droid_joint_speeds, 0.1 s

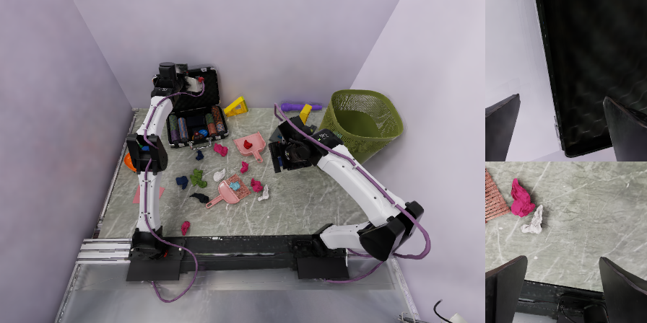R joints 32 78 78 -65 10 18, 248 -171 211, 45 8 -89, 20 -98 2, 75. L joints -4 146 143 -18 -2 88, 713 296 241, 94 -3 -34, -34 0 -94, 88. Camera -122 7 858, 52 -3 -86, -2 -100 2

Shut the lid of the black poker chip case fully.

[0.16, 0.04, -0.26, 0.24, 0.02, 0.06, 0.14, 0.00, 0.00, 0.00, 0.00, 0.00, 0.00, 0.00]
